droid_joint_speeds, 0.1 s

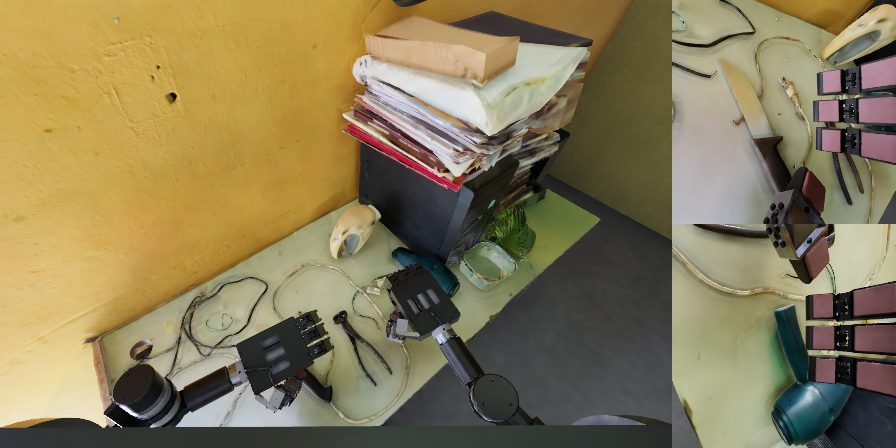R joints 106 -82 -130 -80 -93 14 98, 518 -159 98, 25 84 -47, 91 -37 -18, 26, tips -21 93 159, -37 116 146, -39 139 124, -37 158 98. L joints 79 78 120 83 65 36 122, 384 74 99, -28 -75 -60, -94 33 3, 41, tips -23 -98 157, -31 -139 155, -38 -159 131, -36 -179 105. Torso joints 14. Base. Camera 110 -1 902, 67 0 -74, 0 -100 0

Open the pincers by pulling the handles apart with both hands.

[-0.42, -0.19, -0.47, 0.11, -0.38, 1.53, 0.49, 0.73, 0.000, 0.000, 0.000, 0.007, 0.021, 0.019, 0.006, 0.019, 0.016, 0.006, 0.021, 0.017, -0.28, 0.23, 0.05, -0.53, -0.18, 0.33, 0.20, 0.67, 0.000, 0.000, 0.000, 0.000, 0.000, 0.000, 0.000, 0.000, 0.000, 0.000, 0.000, 0.000, 0.000, 0.000, 0.000, 0.00]
